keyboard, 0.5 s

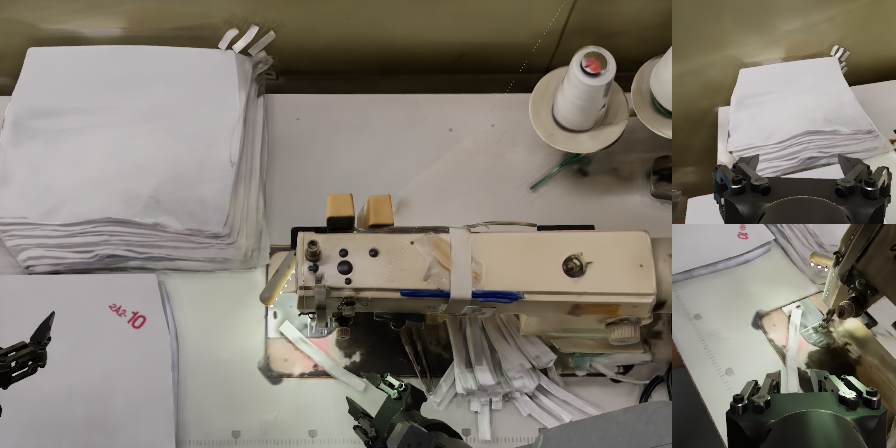R 29 1273 228, -41 76 51, 52 -26 81, 35. L -370 1125 296, 21 60 77, 97 -1 -25, 89. Camera 1335, 0 94 33, 100 0 0

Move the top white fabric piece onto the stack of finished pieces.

R> d21 r44 s26 z15
